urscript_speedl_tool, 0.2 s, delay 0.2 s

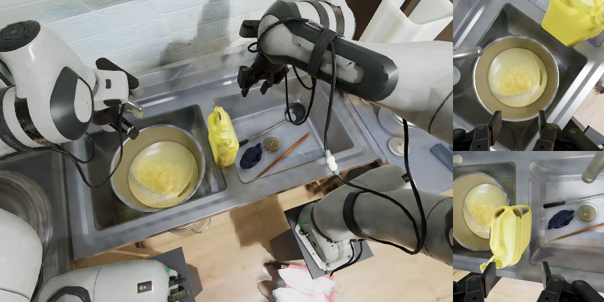R 79 624 462, -24 97 -8, 92 26 31, 60. L -266 615 331, 9 99 10, 81 -1 -59, 49. Camera 1196, 0 92 40, 100 0 0

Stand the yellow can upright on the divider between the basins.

speedl(in_tool([0.000, 0.000, 0.000, 0.00, 0.00, 0.00]), a=5) # right
rq_move(83) # right
speedl(in_tool([0.000, 0.000, 0.000, 0.00, 0.00, 0.00]), a=5) # left
rq_move(113) # left
